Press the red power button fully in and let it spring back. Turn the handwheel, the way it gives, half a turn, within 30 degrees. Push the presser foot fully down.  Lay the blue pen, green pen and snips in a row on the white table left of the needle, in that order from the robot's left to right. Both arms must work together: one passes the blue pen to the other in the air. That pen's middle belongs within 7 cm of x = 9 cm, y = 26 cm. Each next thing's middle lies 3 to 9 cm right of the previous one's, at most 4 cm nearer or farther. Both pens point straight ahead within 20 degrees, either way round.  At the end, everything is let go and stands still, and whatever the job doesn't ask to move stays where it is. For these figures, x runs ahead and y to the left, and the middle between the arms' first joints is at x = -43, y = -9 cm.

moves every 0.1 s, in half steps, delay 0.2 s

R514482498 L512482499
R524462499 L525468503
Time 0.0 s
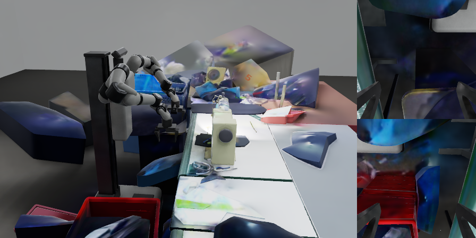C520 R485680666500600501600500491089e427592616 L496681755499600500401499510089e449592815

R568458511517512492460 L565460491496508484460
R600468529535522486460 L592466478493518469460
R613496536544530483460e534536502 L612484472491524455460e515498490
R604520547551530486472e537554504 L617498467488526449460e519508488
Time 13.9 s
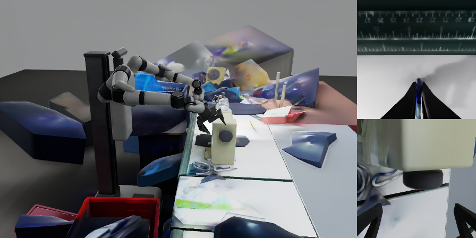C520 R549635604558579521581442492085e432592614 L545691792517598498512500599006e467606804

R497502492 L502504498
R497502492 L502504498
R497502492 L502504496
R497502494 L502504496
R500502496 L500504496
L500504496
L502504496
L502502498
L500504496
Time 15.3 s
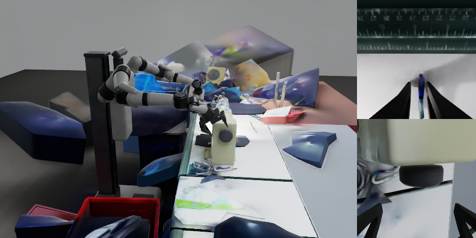C520 R551638603554582519584447490085e437595616 L545690791517598497512501599019e467606804

R500500500500500500500 L500500500500500500500
R500500500500500500500 L500500500
R501498492
R507510507
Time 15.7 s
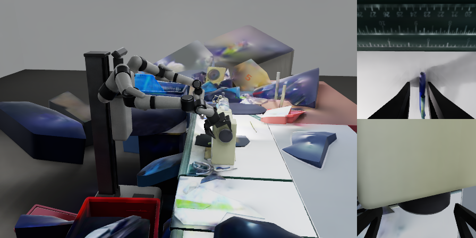C520 R555643606548585520588453489085e444599619 L546690791518598497512501599020e467606804

R504506516
R499504508
R499504506
R501502506
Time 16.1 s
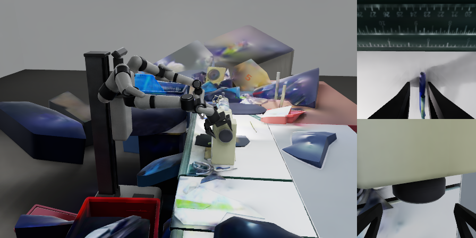C520 R556642604548585519587453488085e444598619 L546690791518598497512501599020e467606804

R500502504
hold
R509512509500498504500 L498488500
R518524514503498508500 L498474500
R525526521505496508500 L498452502
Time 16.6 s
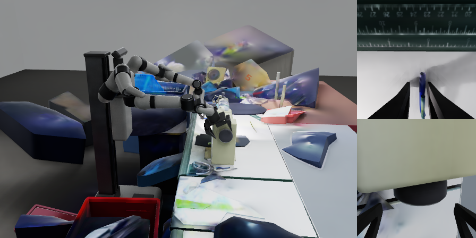C520 R556643605548586519588454489085e445599620 L546690791518598497512501599020e467606804

R522522520503496508500 L501436508
R516506514 L499426490494496499495
R509496509 L494424464484492502495
R504492502500500498495 L495436432472490503494
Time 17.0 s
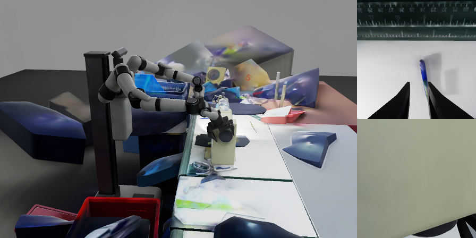C520 R558649607542588521591460489085e451602624 L546685789518598495512503599020e466603804

R502490498500500498495 L497446418466488504495
R502492496500500498494 L496456412462486504495
R501494494500500498494 L496458410462486502495
R502492498500500498494 L496458410464486500495
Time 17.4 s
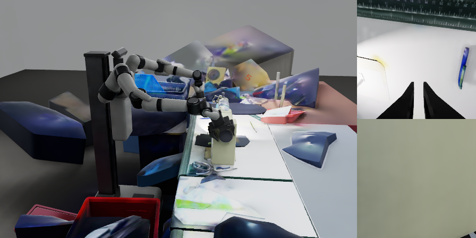C520 R560649610541588522591460490079e452602625 L544672773515595474504526597009e465597805

R500496498500502500494 L498456412464484498500
R500500498500500500494 L498456414463484496500
R500502496500500500494 L496458412461486496500
R500500502499500488494 L496458412459484496500
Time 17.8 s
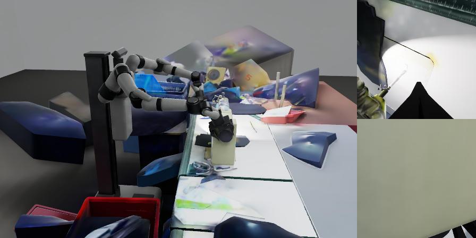C520 R560648609542588522591459490072e452602625 L543665754518586453496549587000e464596806

R500500498498500478495 L492464410462484498500
R502500498496500464495 L492466410462484498500
R500502498495502456507 L494460410459484496500
R500498496495502450500 L494462410459484494500
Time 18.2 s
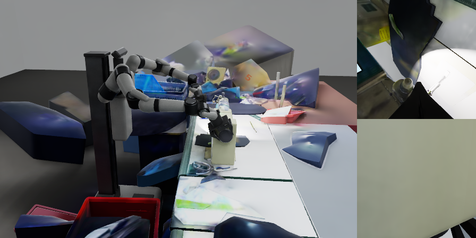C520 R560648609551583521586450491069e447602621 L543656732527567431489573567000e462597808

R497502494495502452500 L494464406461484494500
R498502496497500454500 L494464406461484492500
R500500496497500454500 L491460398461486490500
R500500496495500452500 L494468410467488492500
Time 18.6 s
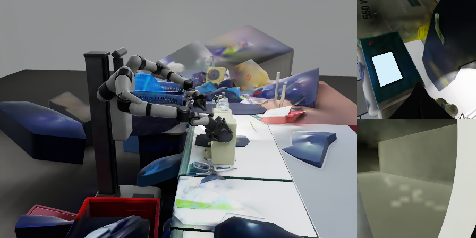C520 R561648609576562518564424493069e437604616 L543648714540545420486589543000e462602807

R498500498495502452500 L497474422473490493500
R498500498495502452500 L509480437483494494500
R498500498497500454500 L516484444490498497500
R498502496498500462500 L524488459
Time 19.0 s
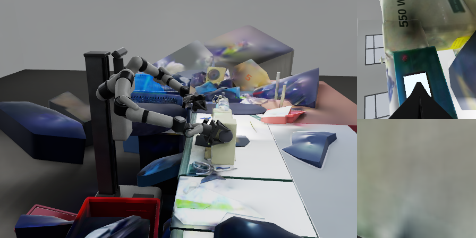C520 R561647609591537516538408496069e434608614 L543643698549525416489597523000e466610803

R498502502499498472500 L527492475
R498502502500498486500 L517498488
Re496518500 L506496495
Re494514499 L504498504
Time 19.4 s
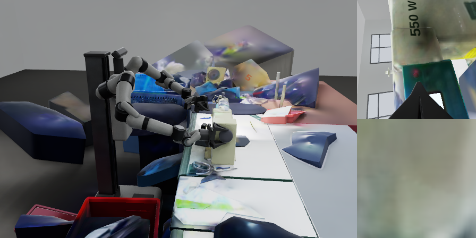C520 R561646609598511515512401499069e434616615 L545640688549520415490598517000e470615797

R496504496 L505498506
R496504498 L505498506
R498504496 L505498506
R498504496 L505500506
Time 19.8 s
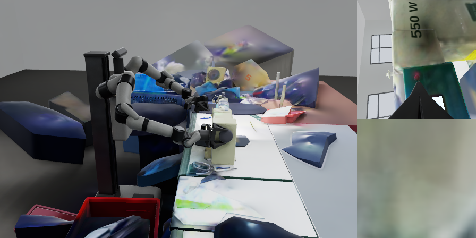C520 R561646609598510516511401499069e434618615 L545640688549520415490598517000e471615797

R496504498 L502500504
R498504498
R498504496
R496504498
R498504500
R498504496
R496504498500502500521
R496504498500500500521
R498504498502500500514
